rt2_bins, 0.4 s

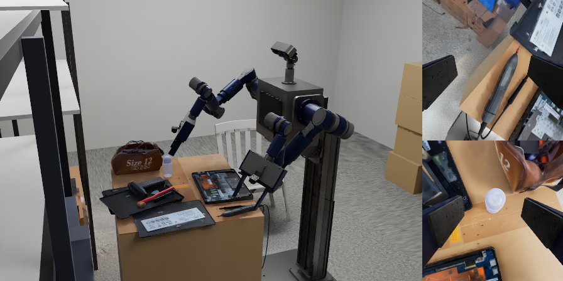R 536 -63 135, 47 -19 -87, -37 -93 0, 72. L 389 403 83, 52 3 -86, 53 -80 29, 86. Camera 989 1675 829, -32 -88 -34, -94 34 0

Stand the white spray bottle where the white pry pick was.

0 126 127 128 129 128 126 44 128 128 128 128 128 128 0
